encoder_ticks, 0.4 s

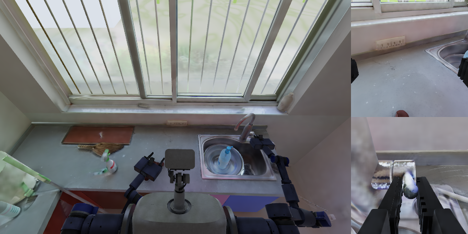R joints -45 39 92 -86 60 25 -10, 702 -638 115, 93 0 -37, 0 -100 0, 11. L joints 57 96 -50 -126 19 44 -7, 426 146 250, 87 -46 -18, -47 -88 0, 81. Camera -97 4 1215, 68 2 -74, 2 -100 -1
1531,2492,3091,1073,2732,2335,1933,11,2698,3145,1484,620,2267,2552,1971,81

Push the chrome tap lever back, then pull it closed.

1567,2481,3063,1095,2770,2339,1899,6,2693,3147,1485,621,2266,2551,1971,82
